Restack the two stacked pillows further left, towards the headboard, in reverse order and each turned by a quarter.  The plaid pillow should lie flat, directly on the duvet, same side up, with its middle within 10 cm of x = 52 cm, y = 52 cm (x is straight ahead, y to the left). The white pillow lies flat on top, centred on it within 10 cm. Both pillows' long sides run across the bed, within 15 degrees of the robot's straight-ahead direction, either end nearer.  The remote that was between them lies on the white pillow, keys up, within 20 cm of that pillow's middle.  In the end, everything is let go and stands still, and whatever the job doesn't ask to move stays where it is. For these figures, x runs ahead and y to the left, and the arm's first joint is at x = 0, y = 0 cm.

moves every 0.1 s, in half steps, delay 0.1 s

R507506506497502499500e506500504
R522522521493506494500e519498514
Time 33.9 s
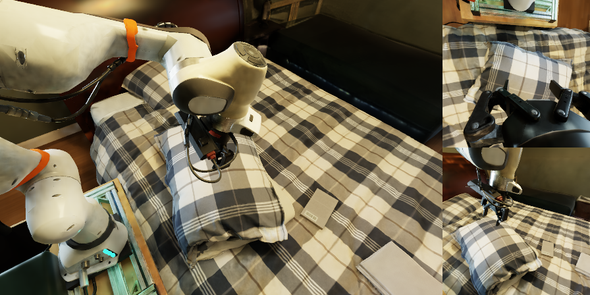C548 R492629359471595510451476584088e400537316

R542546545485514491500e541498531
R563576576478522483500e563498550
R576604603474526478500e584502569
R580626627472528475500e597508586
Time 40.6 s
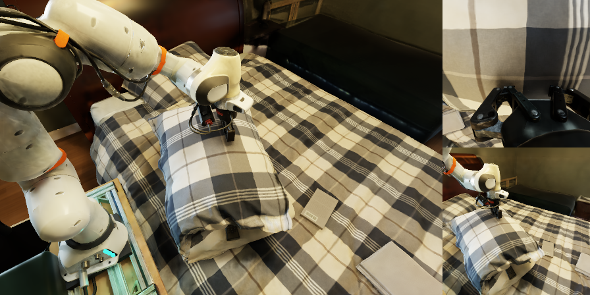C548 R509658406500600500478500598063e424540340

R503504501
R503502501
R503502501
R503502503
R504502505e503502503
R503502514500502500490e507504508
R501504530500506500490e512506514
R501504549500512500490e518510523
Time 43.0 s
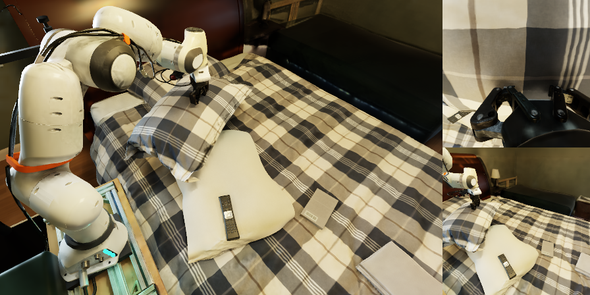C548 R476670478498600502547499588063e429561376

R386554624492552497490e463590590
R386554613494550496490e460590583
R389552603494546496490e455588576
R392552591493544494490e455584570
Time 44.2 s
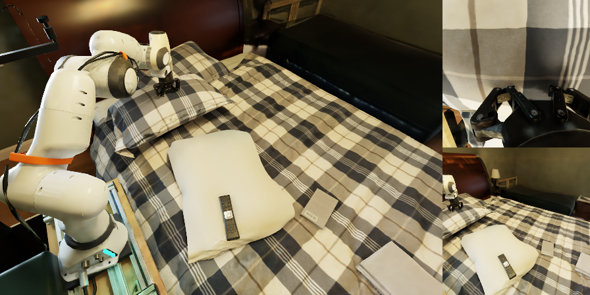C548 R433686510497600501583502555063e416584397

R500510504497506493490
R499510503496506495490
R497510503496506495490
R497510503496506495490
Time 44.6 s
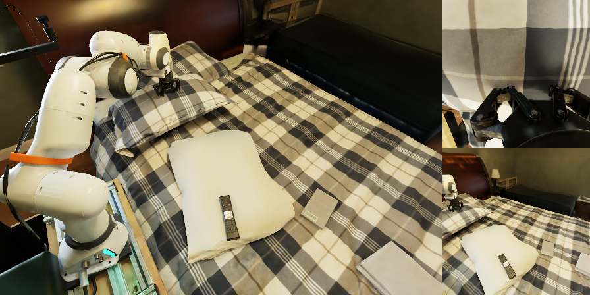C548 R433686510498600501584501555063e416585397

R497510503498504494490
R497508503
R499506503
hold
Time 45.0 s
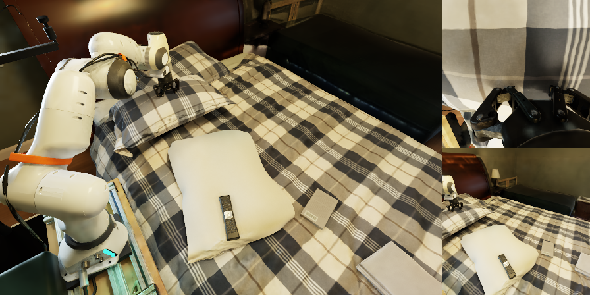C548 R432687511499600500585500553063e415586398

R506498500
R506496498
R506496498
R501498497
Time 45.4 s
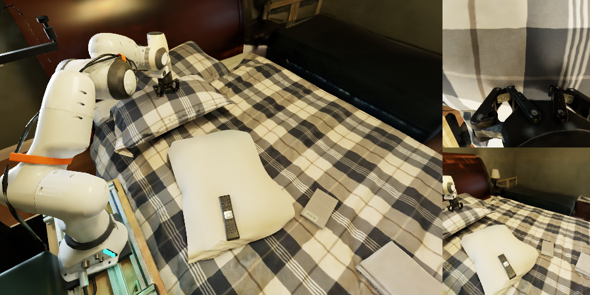C548 R433687511500600500585500552063e414587398

hold
hold
hold
hold
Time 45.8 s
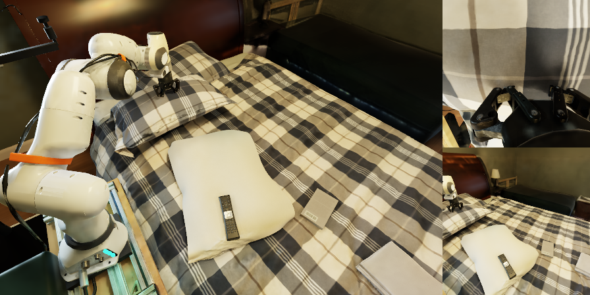C548 R433687511500600500585500553063e414587398

R498530496
R498560494
R498578494
R499596498
R499606503
R499602507
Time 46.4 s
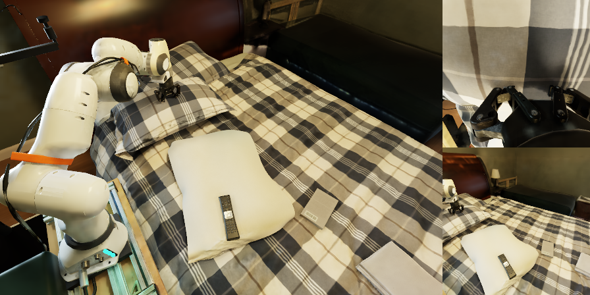C548 R433696509500600498585501552063e415590399

R507574495
R512554482
R518552469
R521550457
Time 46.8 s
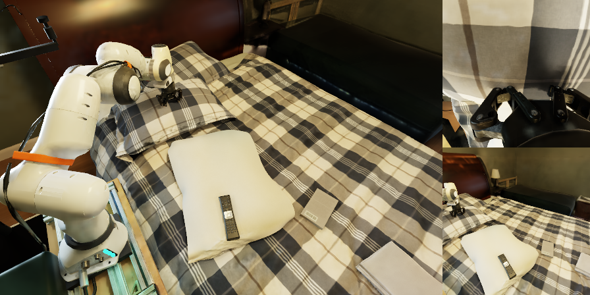C548 R435701508500600498586501552064e416592400

R527546444
R532546431
R527544433
R520536442
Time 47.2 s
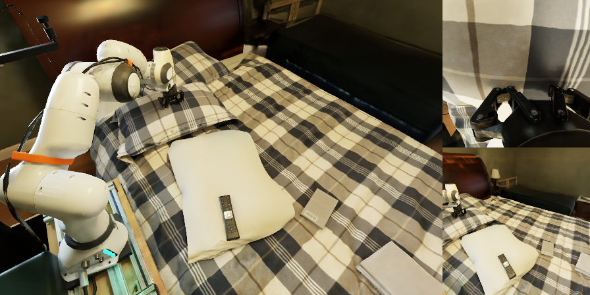C548 R438703506501600502586499551063e417589398

R512532450494494502514
R508532456494494502511
R507532458494494502511
R506528461494494502505
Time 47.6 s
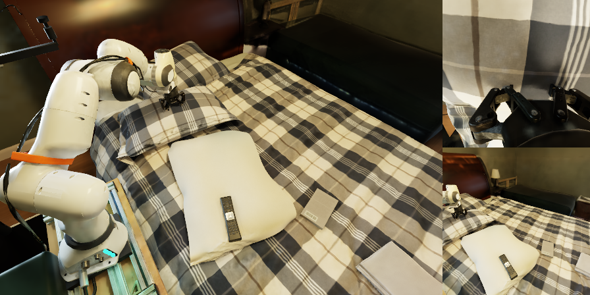C548 R439704504501600501586499551071e417587398

R504524466496496502500
R502526469
R499526472
R498526473
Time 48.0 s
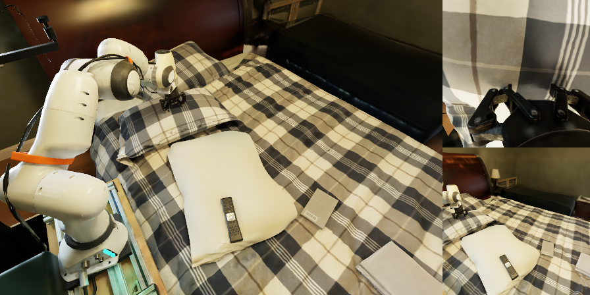C548 R440704503501600501586499552074e418586397

R498526475
R497524476
R495524478
R495478478
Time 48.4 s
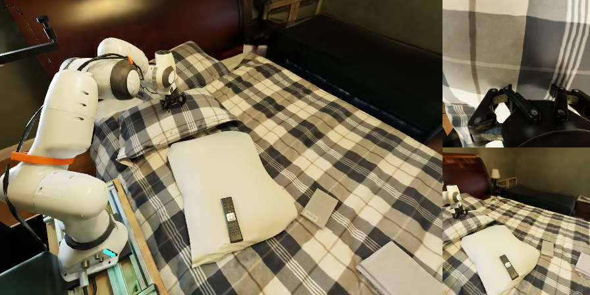C548 R440704502501600501585499552074e418585397

R496434480
R494386481496498502515
R494348485496498502515
R493376488496500502512
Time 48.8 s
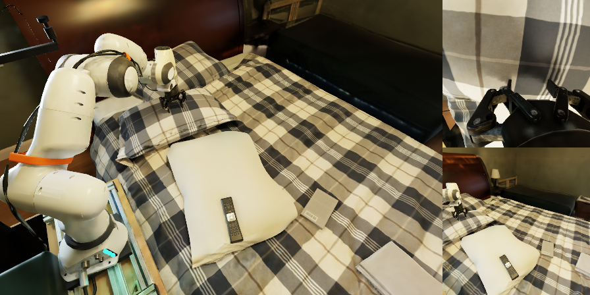C548 R441696501500600501585499553081e418581395

R491422489
R491474489
R491506493
R492514497
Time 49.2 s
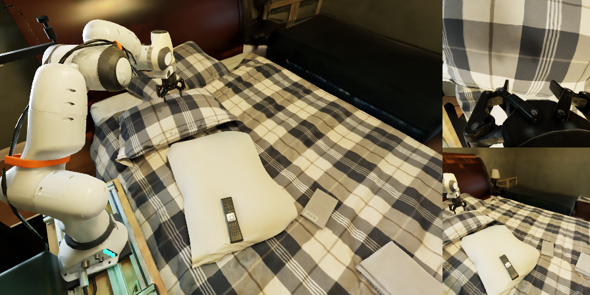C548 R441682500500600500585500553088e417573391

R494510502
R495502509
R496498510
R496498510
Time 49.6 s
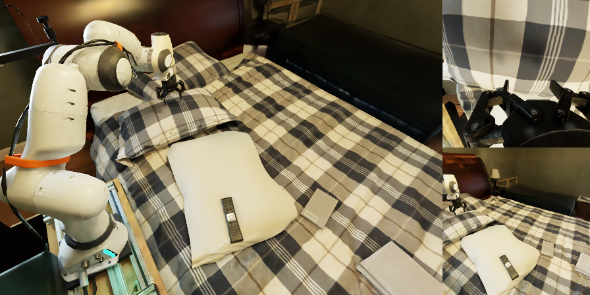C548 R440684498500600499585501553088e417574391

R496498510
R497498510
R499498507
R500500504
hold
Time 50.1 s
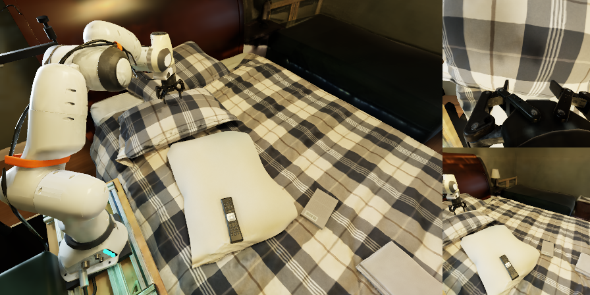C548 R440683500500600499585500553088e417574391

hold
hold
hold
hold
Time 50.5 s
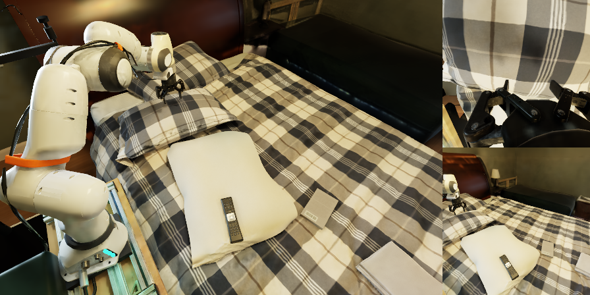C548 R440683500500600499585501553088e417574391

hold
R518502491e505496496
R564510467500504500500e523488487
R633520429500508500500e549476472
R706534375500512500500e578462449
R671528390503508501500e568462451
R699530342504508500500e579446429
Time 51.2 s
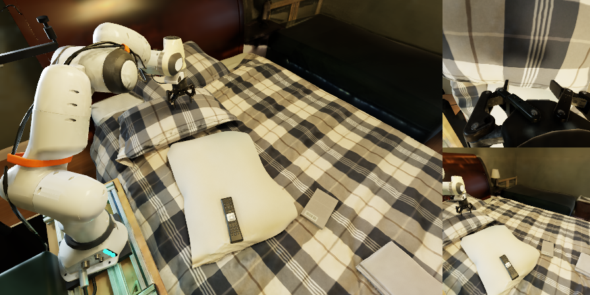C548 R463688489500600497589501546088e425573388

R711530287506510500500e582430404
R650518322506506500500e557434417
R669522261504510498500e562426393
R663526205504512498500e558418373
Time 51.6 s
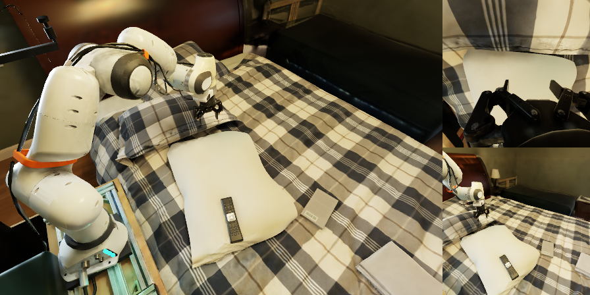C548 R491694466499600497592502540088e437570380

R609518264506506498500e537430394
R601520213506508498500e534426376
R545506303505504496500e511440409
R534510255505506496500e505434390
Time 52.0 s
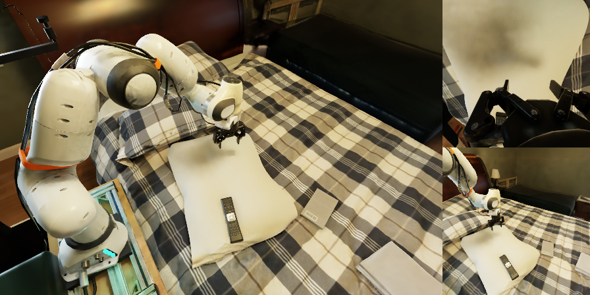C548 R515700428498600497595502531088e446563366

R519512212505510496500e499430375
R503506268505506496500e493442397
R485506245505506496500e486440387
R459502260504506494500e473442392
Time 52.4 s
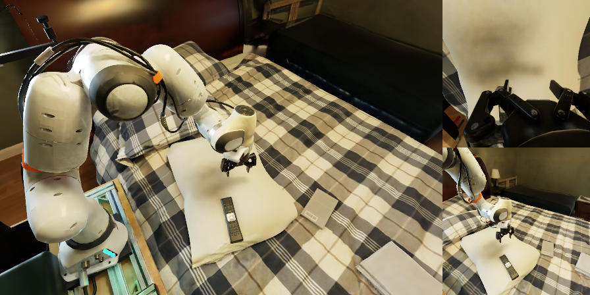C548 R522704391498600498597503523088e450558352

R439500270504506494500e467444397
R430496302504504494500e461448410
R437490361502500495500e460458432
R454482428501496493500e464466459
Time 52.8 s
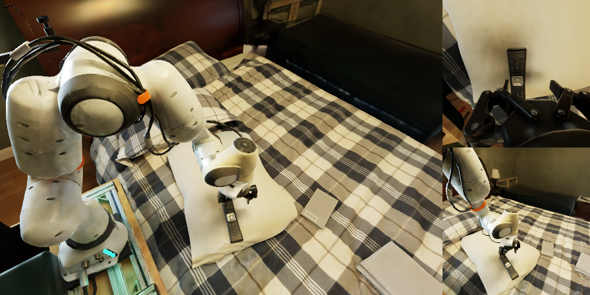C548 R518707358497600499599503516088e450553339

R469480476501492493500
R478480500501492493500
R483484505501492493500
R486486502501492493500
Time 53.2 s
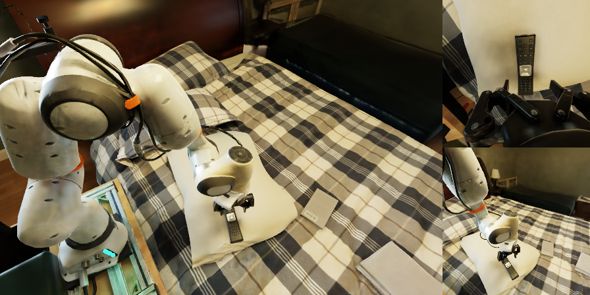C548 R515707352497600499599503515088e448551336

R487488499501492493500
R486488497502494495500
R490490496
R496492495
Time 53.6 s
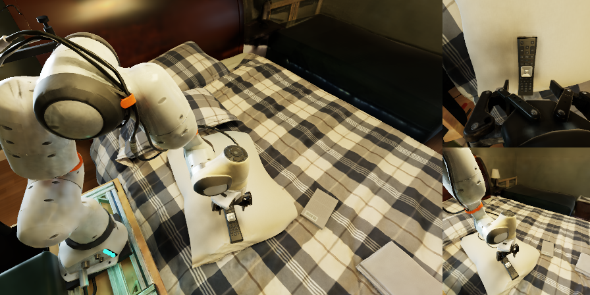C548 R513706352500600500599500517088e446550335

R500496496
hold
R503504501
R503506501
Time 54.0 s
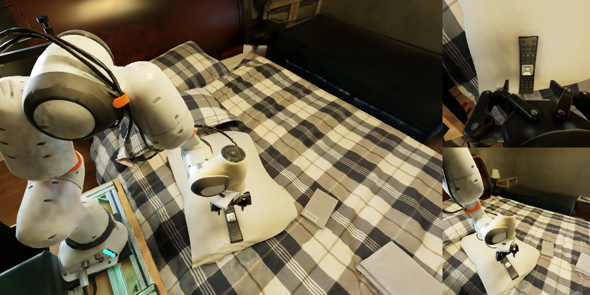C548 R513704351500600500598500518088e445549334

R503506501
R503506501
R503506501
R503506501
R503506501
R503504501
R504504500
R505502502
R505500502
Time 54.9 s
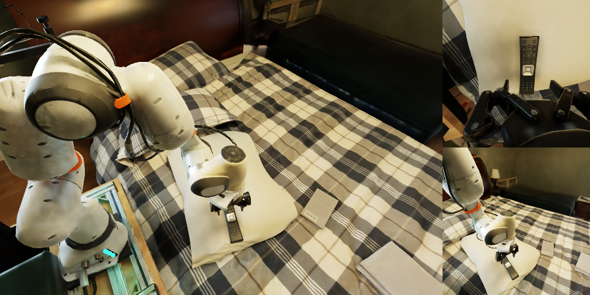C548 R512705351500600500598500518088e445549334

R505500502
hold
hold
hold
